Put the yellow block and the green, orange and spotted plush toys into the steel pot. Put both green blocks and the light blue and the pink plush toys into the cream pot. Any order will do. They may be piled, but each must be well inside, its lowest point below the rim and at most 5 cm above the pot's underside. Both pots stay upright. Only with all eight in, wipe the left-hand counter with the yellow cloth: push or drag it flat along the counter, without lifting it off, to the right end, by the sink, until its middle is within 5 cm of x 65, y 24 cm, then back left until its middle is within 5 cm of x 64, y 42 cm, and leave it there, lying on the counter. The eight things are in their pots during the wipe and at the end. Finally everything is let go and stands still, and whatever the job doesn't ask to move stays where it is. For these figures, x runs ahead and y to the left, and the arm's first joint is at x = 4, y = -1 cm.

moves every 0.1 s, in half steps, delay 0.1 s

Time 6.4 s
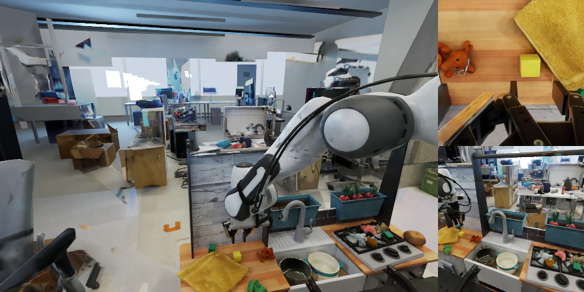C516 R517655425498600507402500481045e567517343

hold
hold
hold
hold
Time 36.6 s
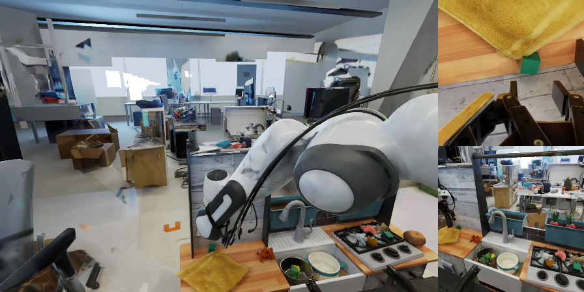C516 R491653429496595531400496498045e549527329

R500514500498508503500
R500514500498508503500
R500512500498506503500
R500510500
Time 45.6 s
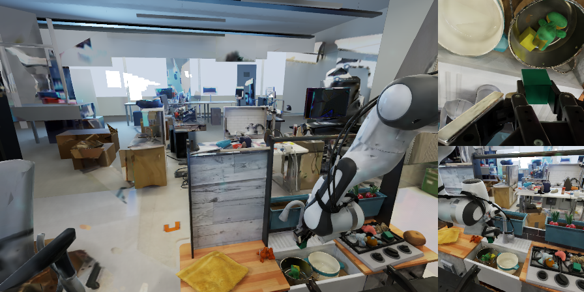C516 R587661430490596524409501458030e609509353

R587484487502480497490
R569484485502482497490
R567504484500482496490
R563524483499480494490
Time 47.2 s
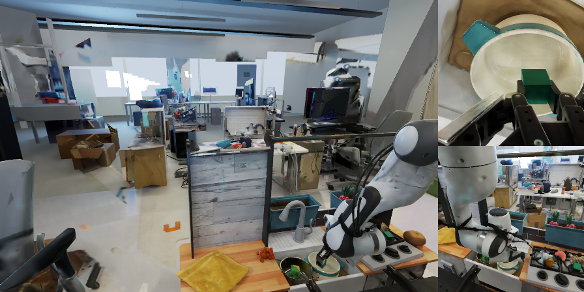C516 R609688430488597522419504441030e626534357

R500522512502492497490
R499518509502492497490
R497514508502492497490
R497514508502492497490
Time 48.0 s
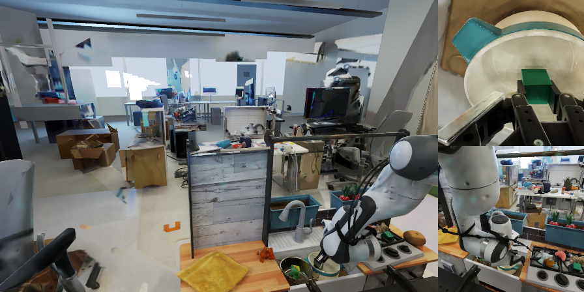C516 R609696433488597523419504442030e626543357

R498502503500492496490
R499498502500492496490
R500496500500492496490
R498496499500492496490
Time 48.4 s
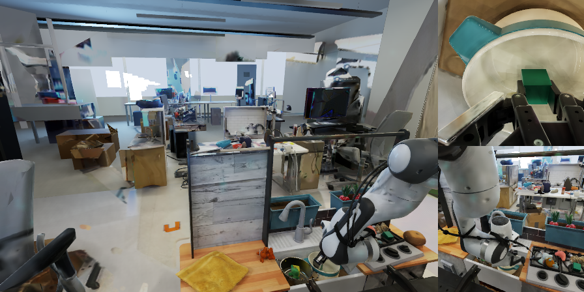C516 R608696433488596524419504442030e626544357

R499496497500492496490
R499496497499492497490
R502496497499494497490
R504496498
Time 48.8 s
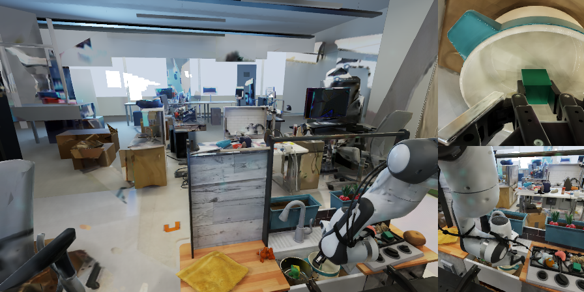C516 R608696433488596523421505439030e626544357

R505496496
R505496496
R505496496
R504496498
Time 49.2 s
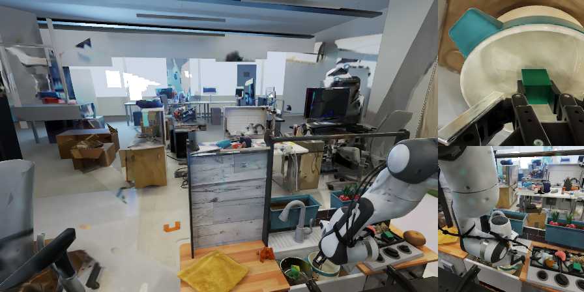C516 R608696433488597523422506438030e625544357

R502496497
R499496497
R499496497
R497496498
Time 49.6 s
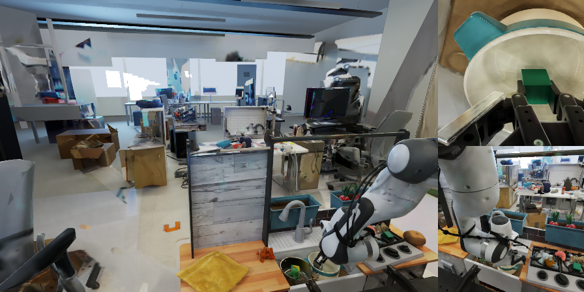C516 R608696433489597523422506438030e625544357

R497496498
R497496498
R498496496
R498498496
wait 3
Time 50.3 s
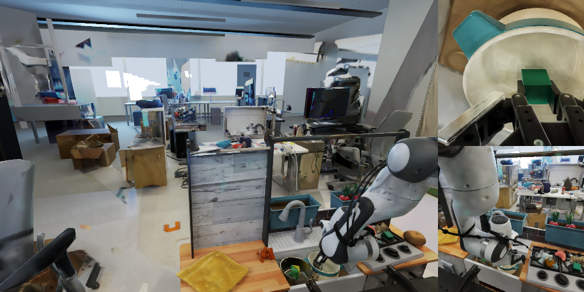C516 R608696433489597523422506438030e625543358

hold
hold
R502500501500502500514
R502500501500502500511
R501500503500502500511
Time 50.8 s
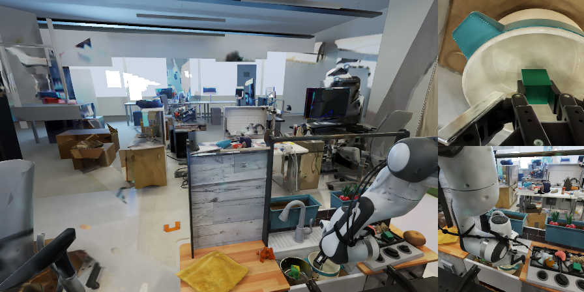C516 R608696433489597523422506438034e625543358

hold
hold
hold
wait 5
R503476495
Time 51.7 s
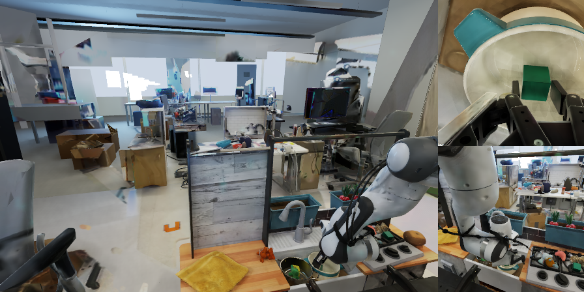C516 R608696433489597523421505439041e625541358

R508452488
R511412479
R517378470
R520350472500506500500
R526334474497514501500
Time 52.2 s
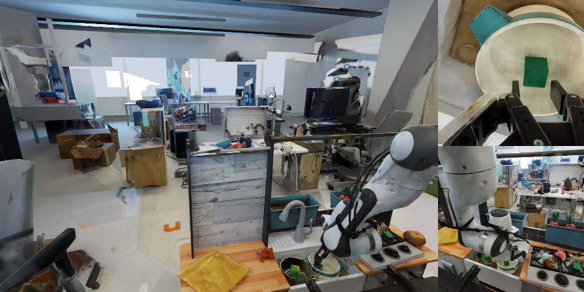C516 R609686433490597523421506439041e625533357

R536330478496520502500
R543334478493522500500
R569356482492524502500
R590378489492524502500
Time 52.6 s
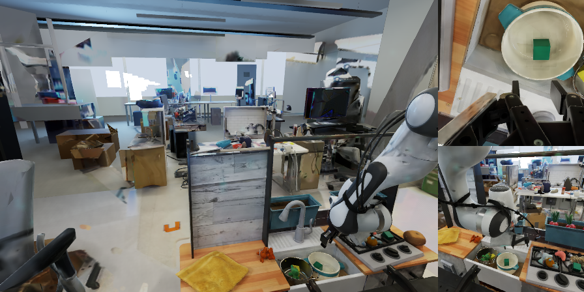C516 R616661434493597523415506448041e627512352

R600420496493522503500
R602454501495518504500
R594478506495514504500
R559494507497508505500
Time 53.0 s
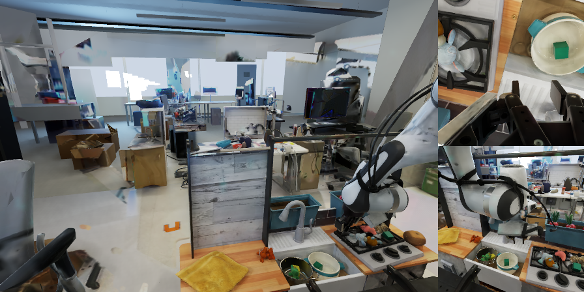C516 R632650433496598520409505459041e632502346

R559498519498506503500
R565498528500506504500
R580496535500506504500
R565500532
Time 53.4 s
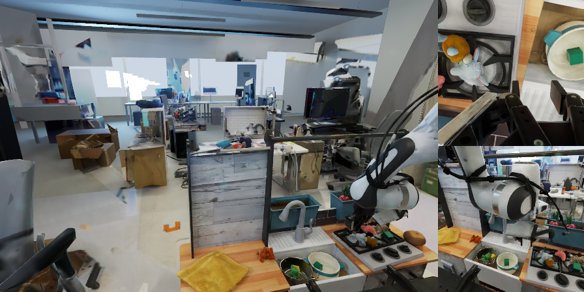C516 R642648433497598518406504466041e636502345

R571504534501504503500
R574508536501504503500
R584510540501506503500
R569510537
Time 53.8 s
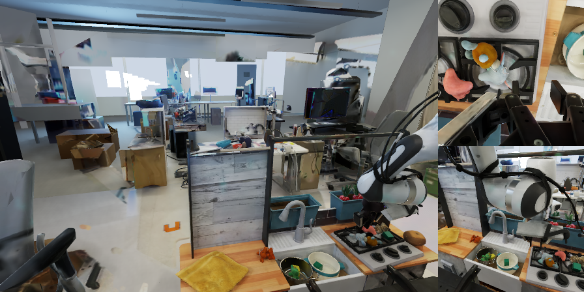C516 R651647435498599517405503470041e639503344

R577512535501504503500
R583512537501506503500
R594510539501506503500
R577512535
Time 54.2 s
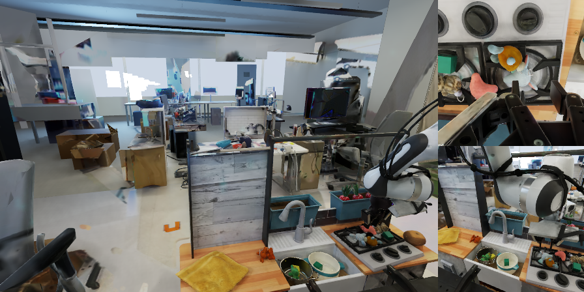C516 R662646437499599516403503476041e643505344

R583512534502504501500
R587514535499506502500
R598514537499506502500
R580514535
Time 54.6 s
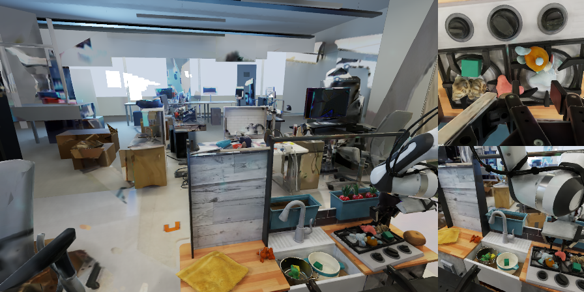C516 R673645440499599515402502481041e646508343

R578518534502504501500
R573522530502504501500
R570522528
R566522526502502501500
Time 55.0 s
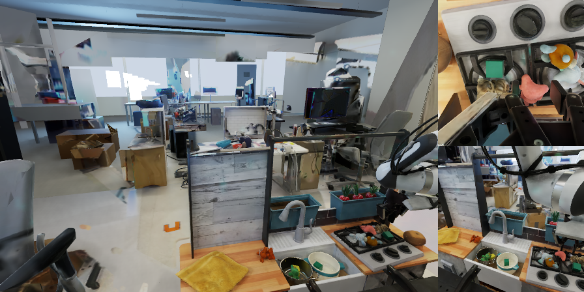C516 R683645443500599514401502486041e649513344

R560522525
R546520520
R542520520502498501500
R537520517
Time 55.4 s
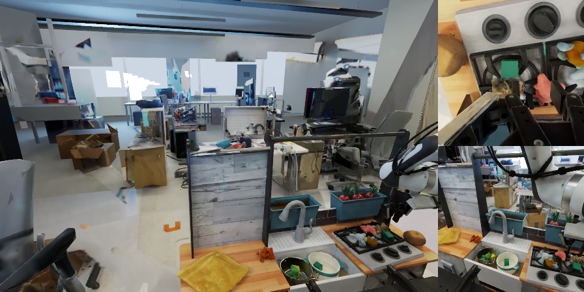C516 R688645444500599513401502489041e650516344

R537520517
R538522515502498501500
R541522514
R541522514502498501500
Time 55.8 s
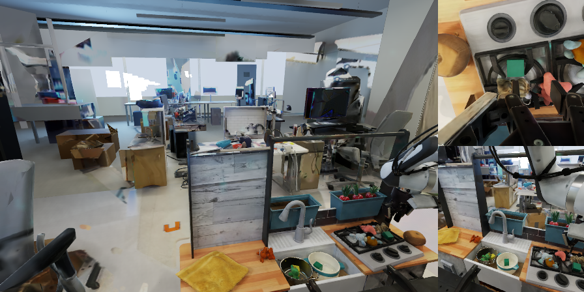C516 R691646445500599513401502490041e651519345

R536520511
R530520510
R525518509
R522516507
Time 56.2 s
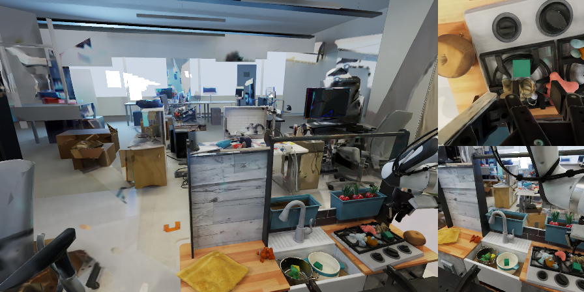C516 R693647446501599513400502491041e651521345

R522516507
R520516506
R518514505
R513512506
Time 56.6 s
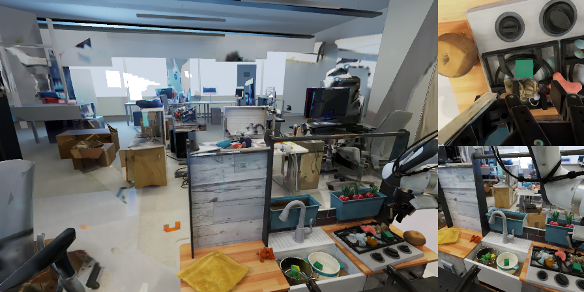C516 R695648446500599513401502489041e652523345

R506506506
R498500506
R494496506
R494494501
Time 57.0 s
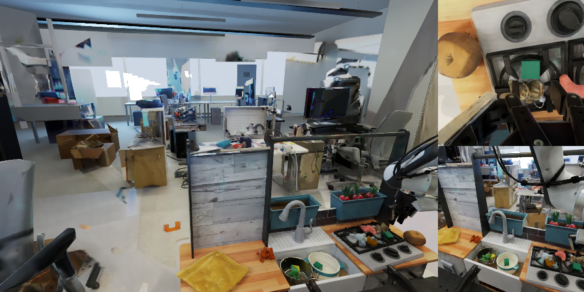C516 R696649447500599514401502489041e653525345

R497496498
R498498496
R499498494
R499498494
R499498494
R499498494
R499498494
R498498496
R498498496
R498498496
R498498496
R498498496
R498498496
R499496497
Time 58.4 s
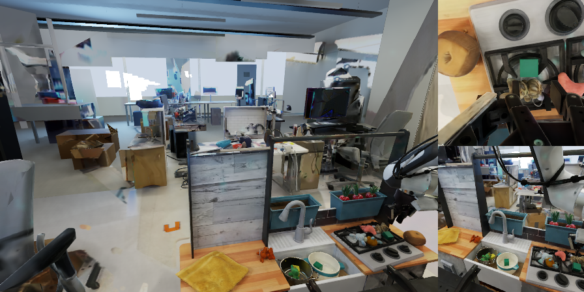C516 R695649447500599514401501489041e653525345

R499496497
hold
hold
hold
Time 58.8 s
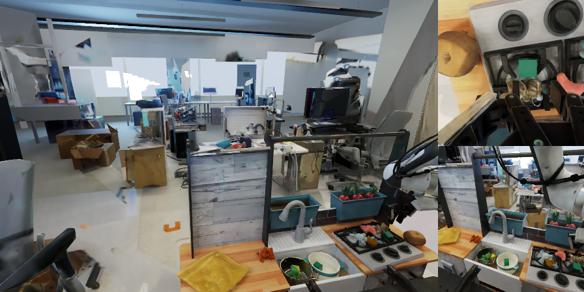C516 R695648447500599513401501488041e653524345

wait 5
R500524507500500496500
R501548510502498494500
R500572514500498493500
R504584519500498493500
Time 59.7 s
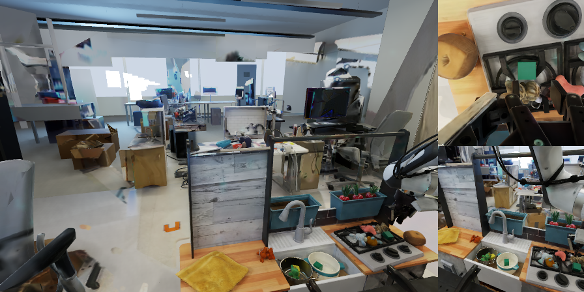C516 R694651445499599513401501488041e652526346

R507584526503498492500
R513574532503498492500
R514552533504500493500
R517542532504500493500
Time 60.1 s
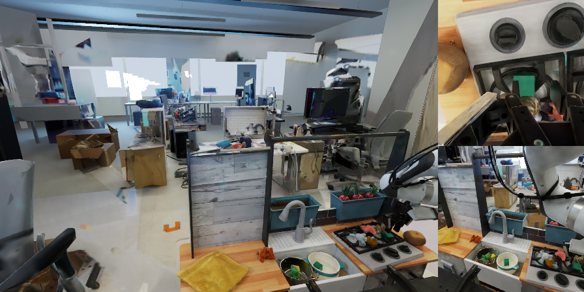C516 R693661445500599512401501488041e652532347

R515536531504500493500
R515536529503498492500
R512536526503498492500
R511536524502498494500
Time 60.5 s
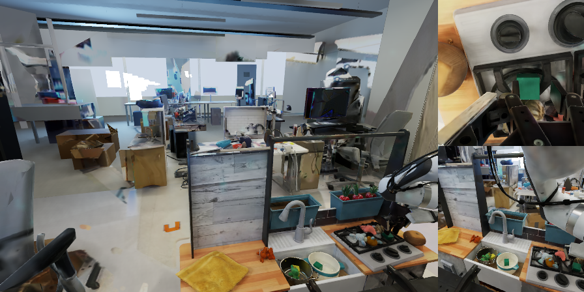C516 R694664447500599512401502488041e652537347

R509530523502498494500
R510530521502498494500
R511528519502498494500
R511526519
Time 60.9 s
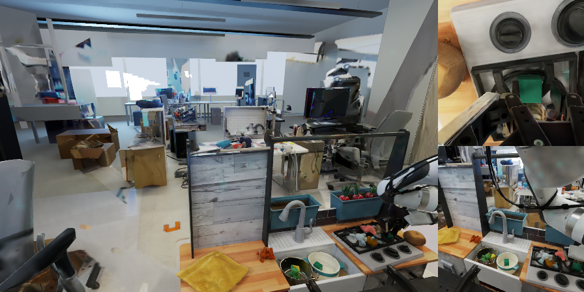C516 R694666447500599513401502488041e651540348

R510522518
R509520515
R509516515
R507514514500498496460
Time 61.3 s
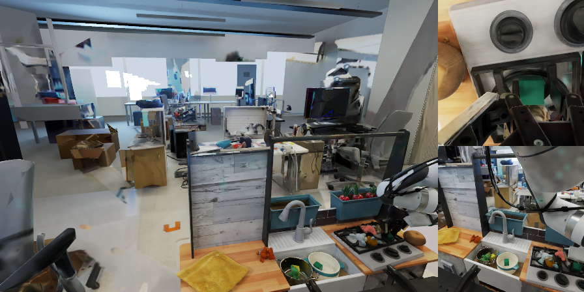C516 R694668448501599513401502488041e651542348

R507514514500498496460
R507514514500498496464
R504514512500498496471
R504514512500498496472
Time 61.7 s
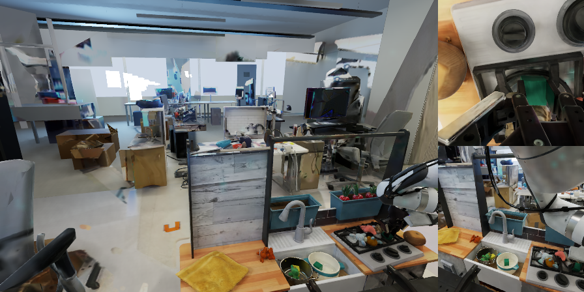C516 R695668448501599513401503488029e651542348

R504514512502498497472
R504514512
R504514512
R504514512
R504514512
R504514512
R504514512
R504514512
R504514512
R504514512
R504514512
R504514512
R504514512
R504514512502500497514
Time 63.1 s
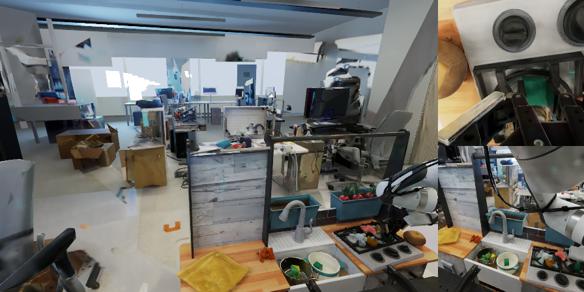C516 R695668448502599512401503488029e651543348

R504514512502500497513
R504514512502500497513
R506510513502500497505
R510500514
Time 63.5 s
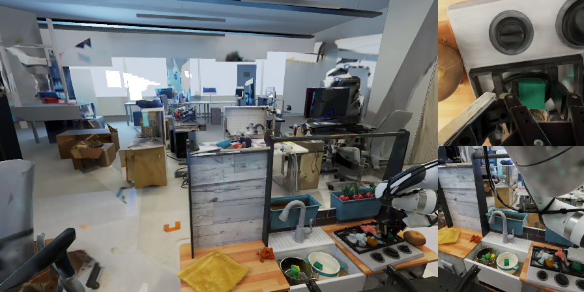C516 R694669449502599512401503487042e650544348

R507500507
R508500503
R506500502
R506500499
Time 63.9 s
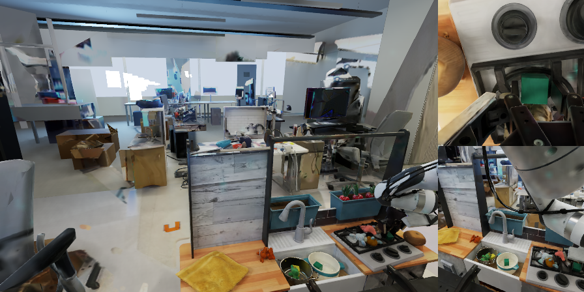C516 R695669450502599513401504487042e650546348

R506500499
R504500498
R504500498
R504500498
R504500498
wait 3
R503500499500500500460
R503500499500500500460
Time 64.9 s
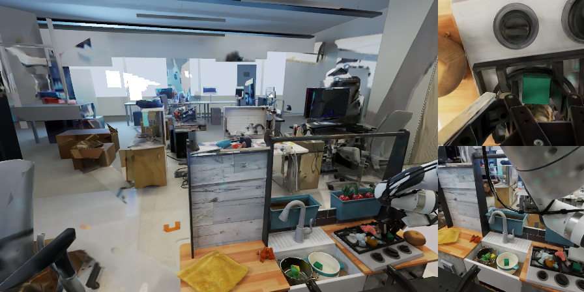C516 R695669450503599513401504487040e650546348

R499498497500500500463
R499498497500500500471
R499498497500500500471
R499498497500500500471
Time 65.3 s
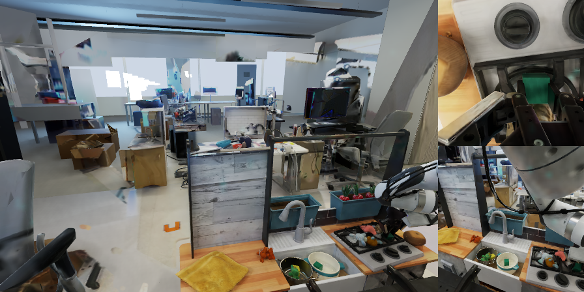C516 R695669450503599513401505487029e650545348

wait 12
R497472493
R497448491
R483408482502512501490
R469374475504524505490
R440380468504532505490
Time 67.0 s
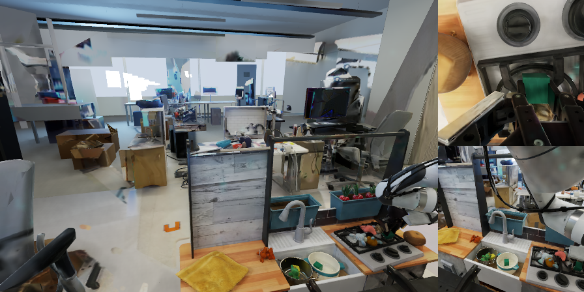C516 R696663450505599516401506492029e650538348

R413400458505536508490
R403430454502532508490
R393458452502532508490
R391474456503530507490
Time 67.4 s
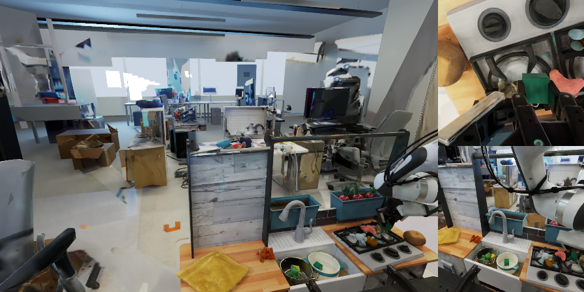C516 R686653447505598518400504508029e646522348

R390480460506530506490
R415480469504522505490
R414478471504522505490
R414478475504526505490
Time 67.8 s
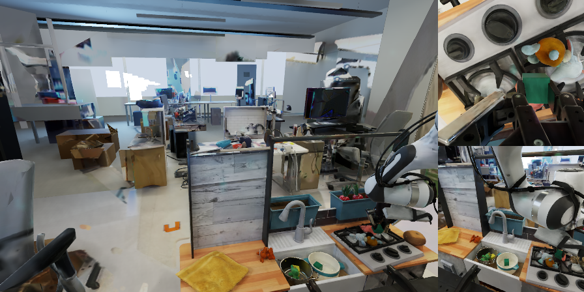C516 R673654442506598519402503520029e639514349

R404478476506528506490
R419478481504522505490
R412480481504522505490
R410480480504524505490
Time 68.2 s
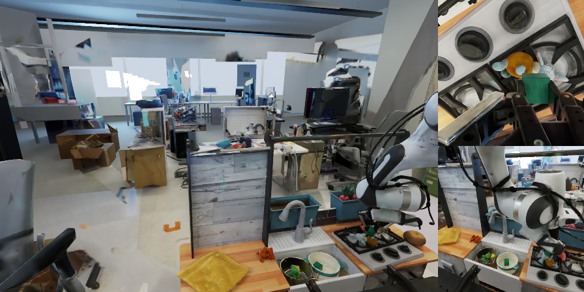C516 R662654439508598521405501532029e631510350

R401482479504526505490
R418482483504520505490
R415484484504520505490
R411484483504524505490
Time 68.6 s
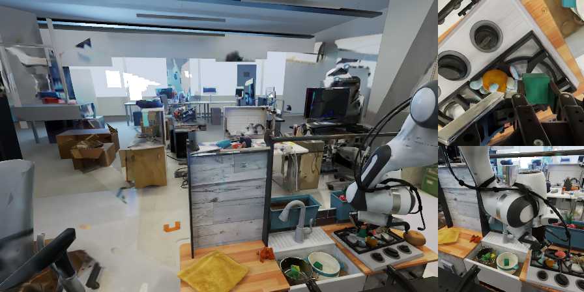C516 R650654437509597522409499542029e623508351

R403484481504526505490
R419484486504520505490
R413488484505522503490
R411492483505524503490
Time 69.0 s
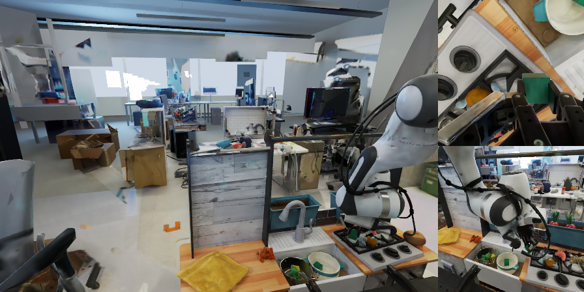C516 R641654434510597523414497551029e615506351

R403496481507528504490
R419496486504522505490
R422514488504524505490
R428532490506528506490
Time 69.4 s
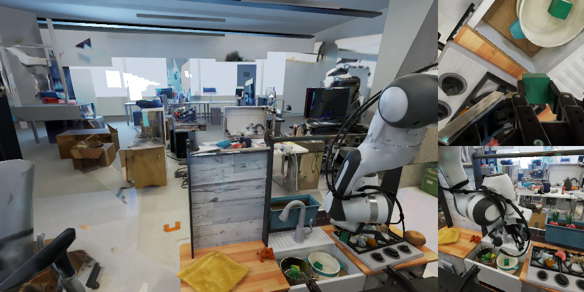C516 R628655431512596524422494562029e604506351

R430548491507532504490
R439572494507532504490
R449590498507530504490
R460602507507530504490
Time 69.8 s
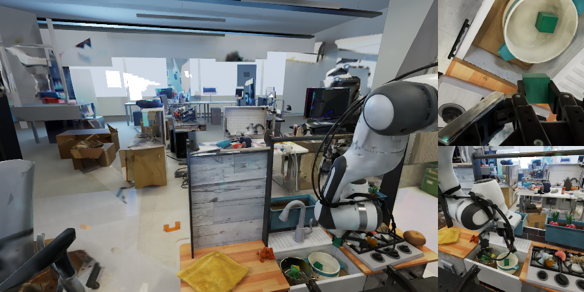C516 R621662427514596525433491573029e597511352

R472582518505522503490
R477586525507520504490
R478588531507518504490
R478580531507516504490
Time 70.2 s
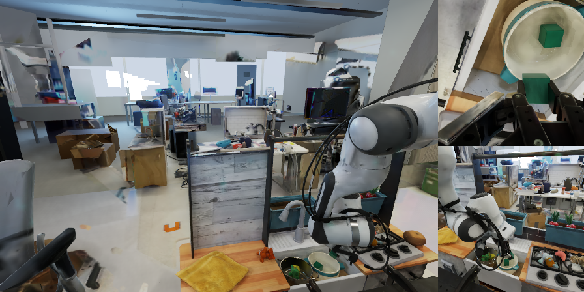C516 R620673426517595525441490580029e593521355

R478580534505512503490
R480574535505506503490
R482566536
R483558534
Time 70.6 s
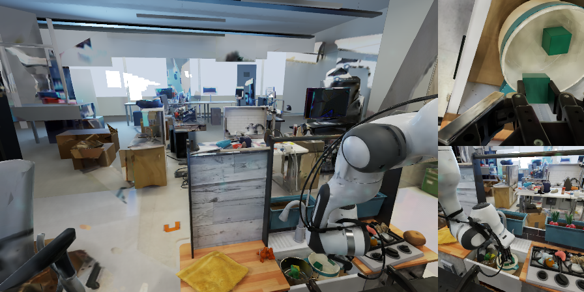C516 R620682427518595525445489582029e592529356

R482542529
R482538529
R481532526
R482532524
